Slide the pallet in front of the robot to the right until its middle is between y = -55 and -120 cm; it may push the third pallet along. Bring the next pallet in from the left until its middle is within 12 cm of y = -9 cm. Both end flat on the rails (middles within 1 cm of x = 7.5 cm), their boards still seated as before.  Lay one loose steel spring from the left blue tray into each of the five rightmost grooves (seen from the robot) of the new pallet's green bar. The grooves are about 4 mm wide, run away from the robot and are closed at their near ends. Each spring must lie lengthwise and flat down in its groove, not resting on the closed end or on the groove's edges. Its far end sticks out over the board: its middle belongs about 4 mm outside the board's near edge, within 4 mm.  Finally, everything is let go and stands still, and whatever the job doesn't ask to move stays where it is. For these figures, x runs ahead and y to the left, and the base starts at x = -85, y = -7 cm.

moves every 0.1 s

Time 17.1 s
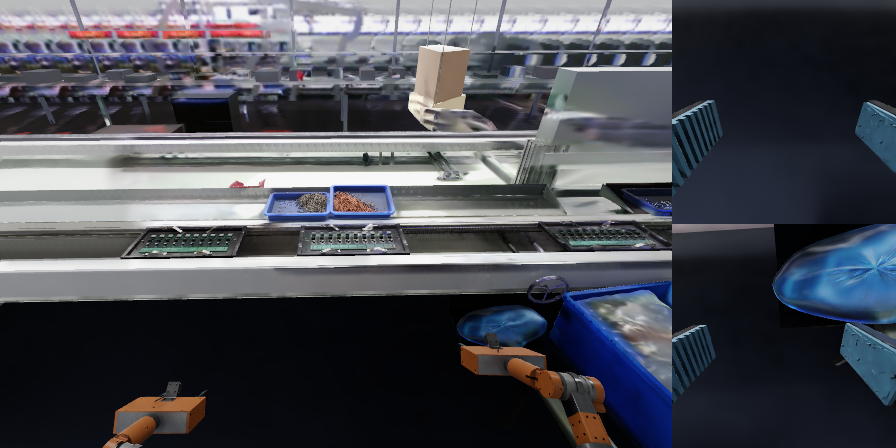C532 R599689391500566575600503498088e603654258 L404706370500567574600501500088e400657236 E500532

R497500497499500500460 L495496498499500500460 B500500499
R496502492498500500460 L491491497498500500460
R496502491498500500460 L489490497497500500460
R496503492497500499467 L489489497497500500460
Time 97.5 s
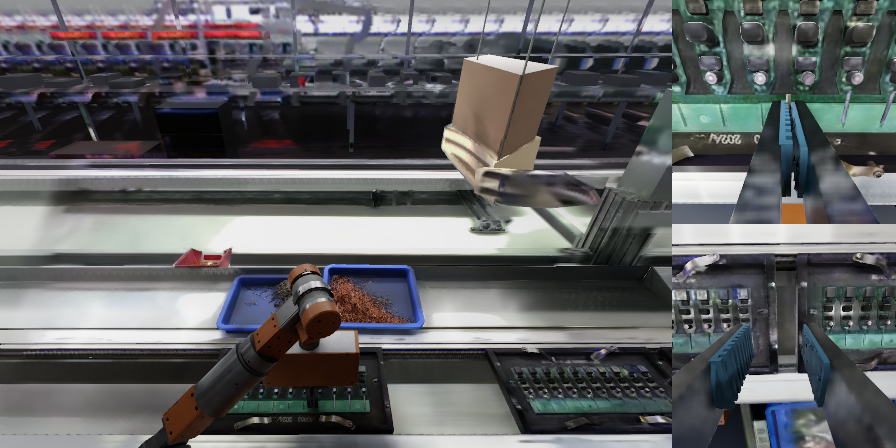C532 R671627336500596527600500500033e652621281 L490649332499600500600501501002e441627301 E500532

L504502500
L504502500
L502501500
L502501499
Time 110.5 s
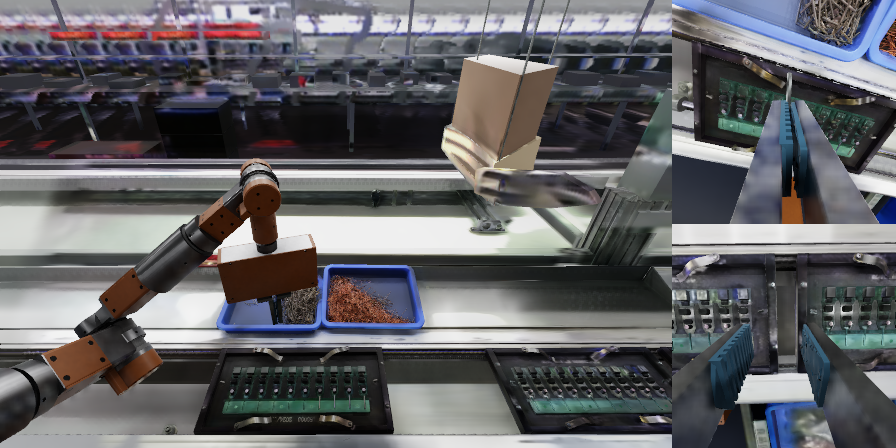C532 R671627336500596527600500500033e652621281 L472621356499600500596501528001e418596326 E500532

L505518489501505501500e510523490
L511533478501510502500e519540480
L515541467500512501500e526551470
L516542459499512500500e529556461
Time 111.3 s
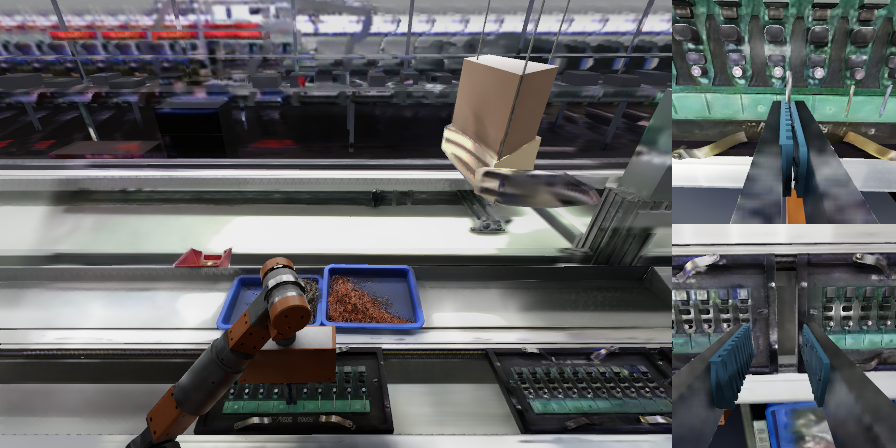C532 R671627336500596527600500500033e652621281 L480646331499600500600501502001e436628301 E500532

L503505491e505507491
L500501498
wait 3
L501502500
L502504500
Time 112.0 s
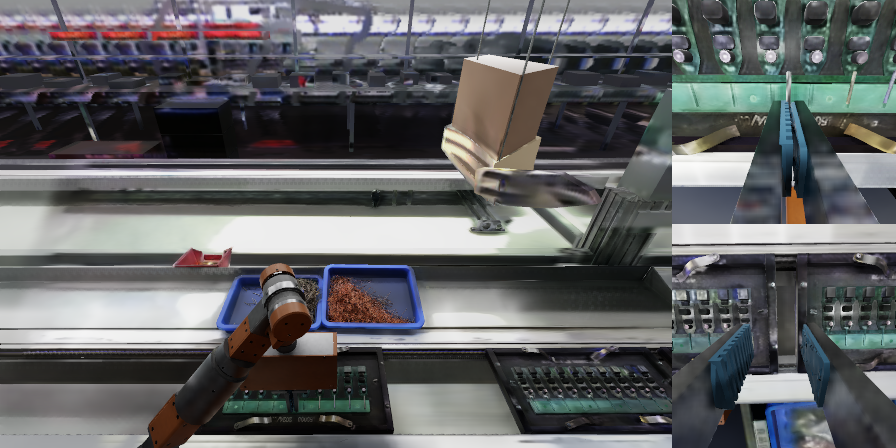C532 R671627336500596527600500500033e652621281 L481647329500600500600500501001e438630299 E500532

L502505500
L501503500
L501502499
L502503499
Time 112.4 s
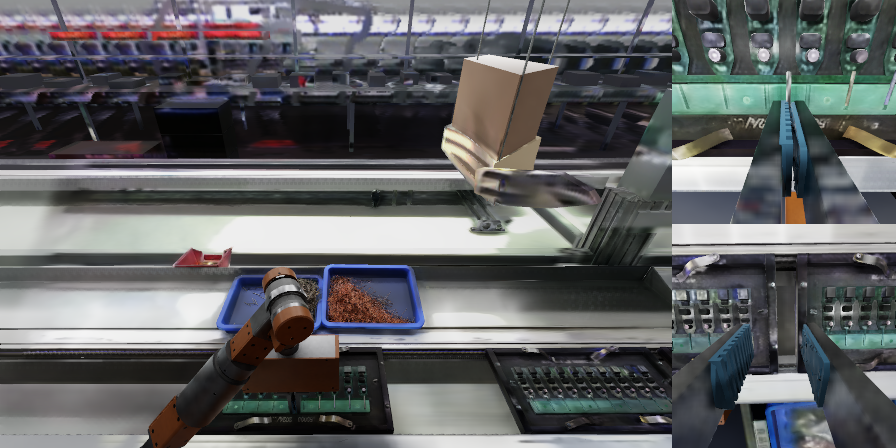C532 R671627336500596527600500500033e652621281 L482648329500600500600500501001e437630299 E500532

L502504500
L502503500
L502502500
L503502500
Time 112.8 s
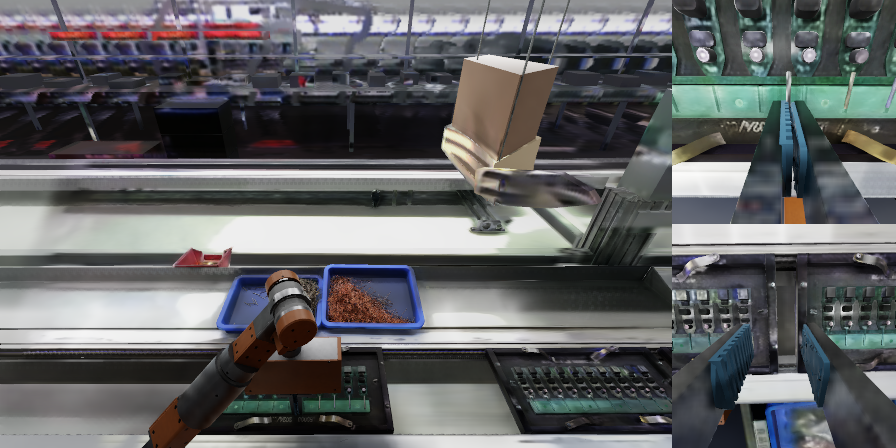C532 R671627336500596527600500500033e652621281 L483650329500600500600500501001e437630298 E500532

L504502499
L502502499
L502501500
L503501500
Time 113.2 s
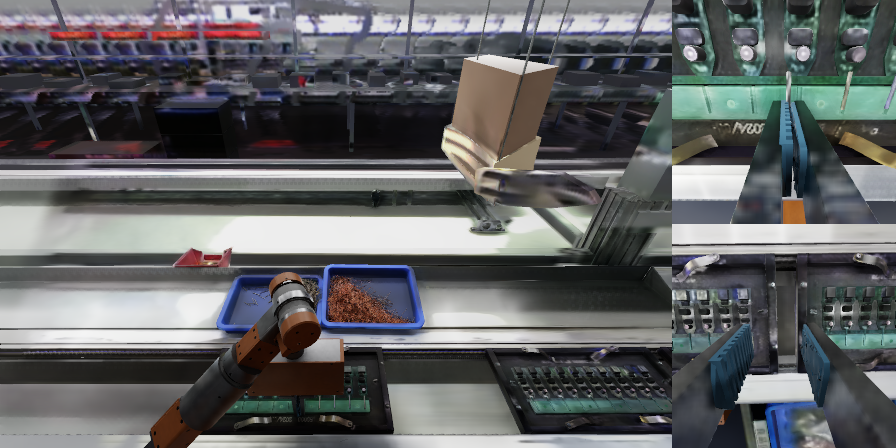C532 R671627336500596527600500500033e652621281 L484650329500600500600500501001e438631298 E500532

L504501500
L503500500
hold
hold
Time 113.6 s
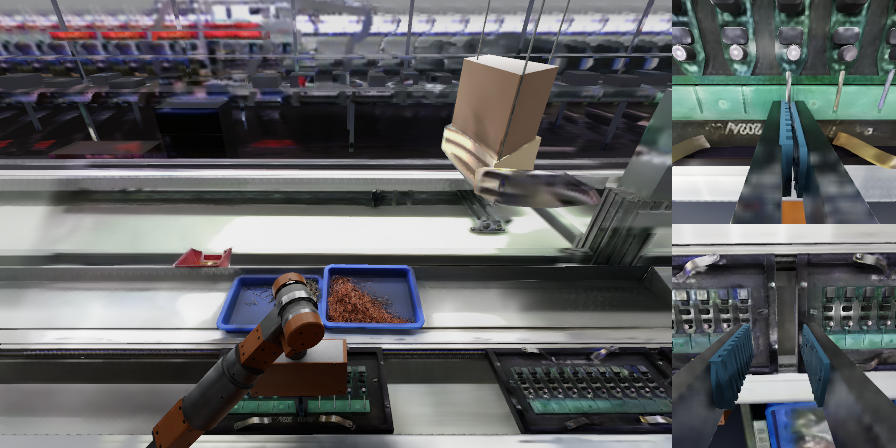C532 R671627336500596527600500500033e652621281 L485650329500600500600500501001e438630298 E500532

hold
hold
L501500500
L502500500
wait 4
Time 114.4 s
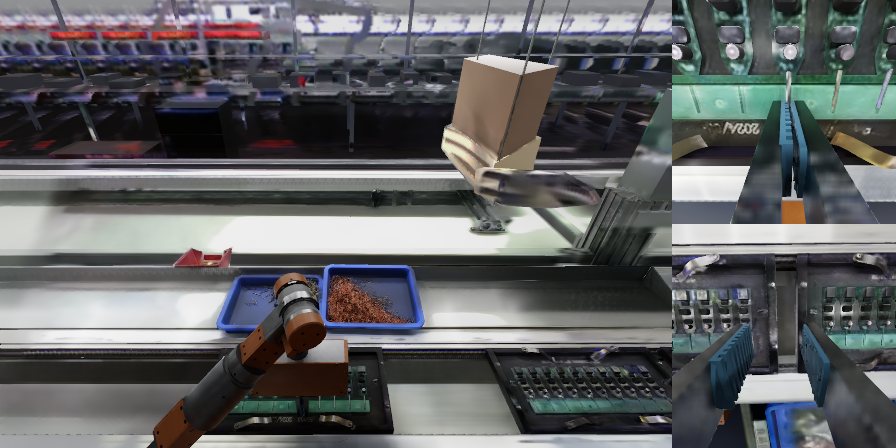C532 R671627336500596527600500500033e652621281 L485651329500600500600500501001e439630298 E500532

L500500500500500500514
L500500500500500500514
L500500500500500500507
hold
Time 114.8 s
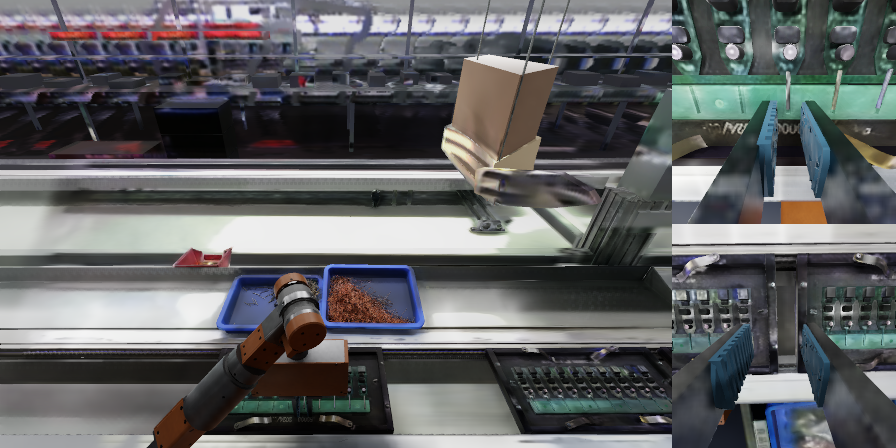C532 R671627336500596527600500500033e652621281 L485651329500600500600500501014e439630298 E500532

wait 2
L500489500
L500478500
L501486501
L501497501
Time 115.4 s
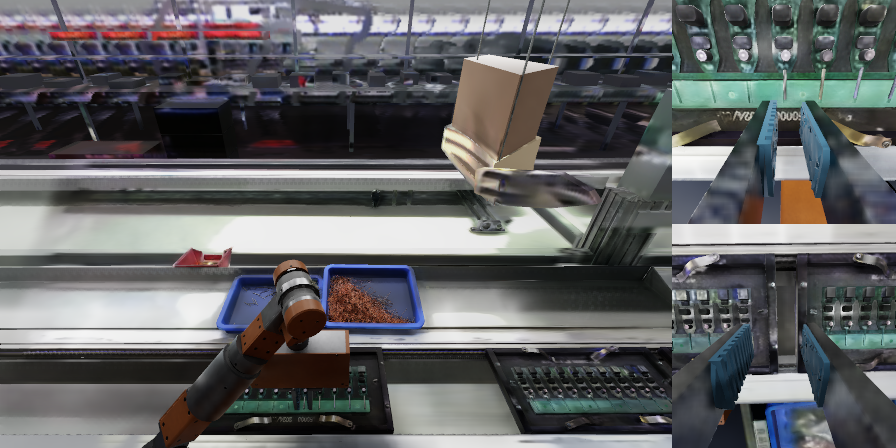C532 R671627336500596527600500500033e652621281 L486645329500600500600500501014e441627300 E500532

hold
hold
L492493502
L484487503
L483485504
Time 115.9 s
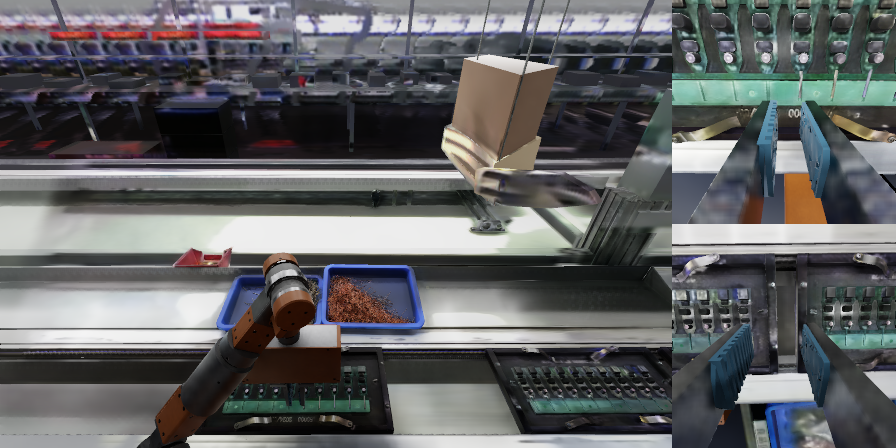C532 R671627336500596527600500500033e652621281 L481642330500600500600500501014e440627301 E500532

L483485505
L483485505
L483485505e489492512
L491492503e491494509
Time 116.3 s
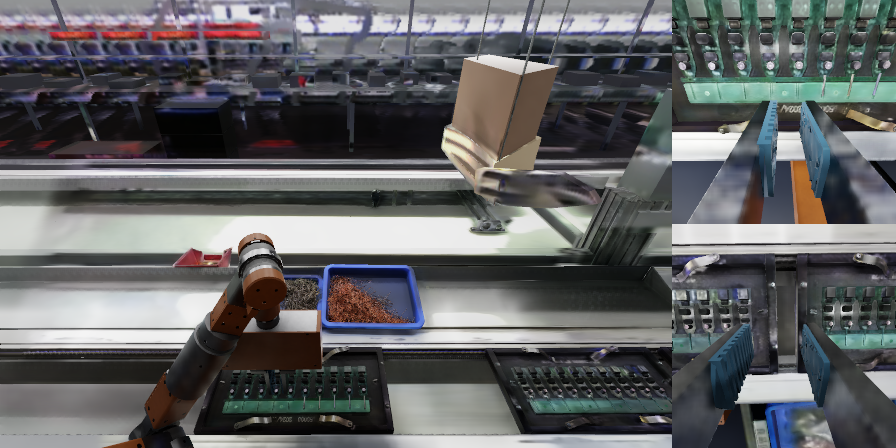C532 R671627336500596527600500500033e652621281 L474636331500600500600500501014e437624305 E500532

L497498502
hold
hold
hold
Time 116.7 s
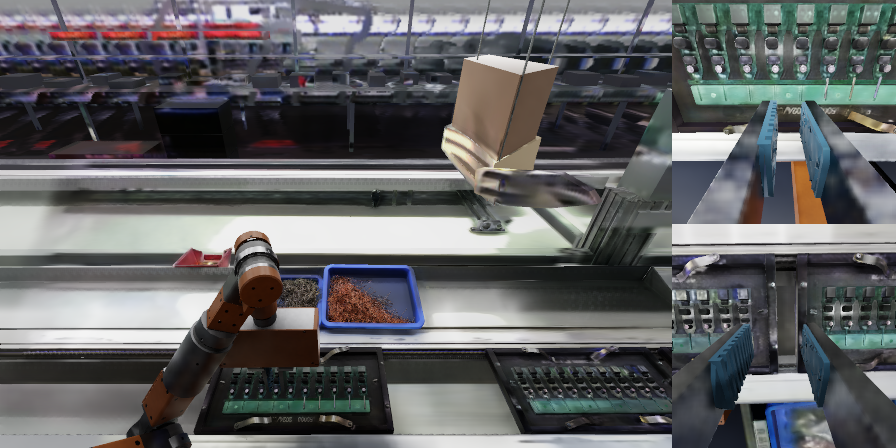C532 R671627336500596527600500500033e652621281 L474635332500600500600500501014e437624305 E500532

hold
hold
hold
hold
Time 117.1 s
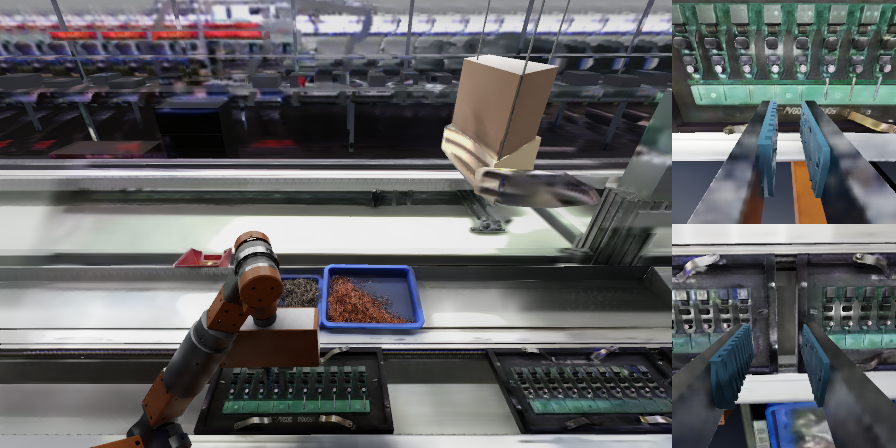C532 R671627336500596527600500500033e652621281 L474635332500600500600500501014e437624305 E500532

hold
hold
hold
hold
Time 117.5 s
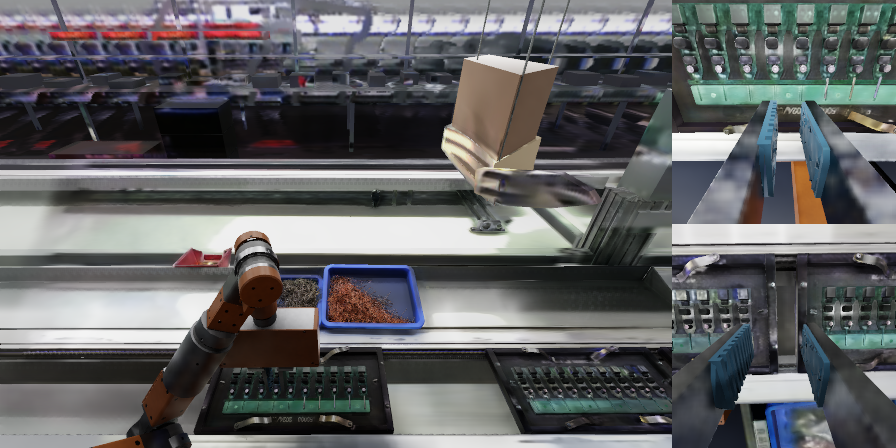C532 R671627336500596527600500500033e652621281 L474635332500600500600500501014e437624305 E500532

done
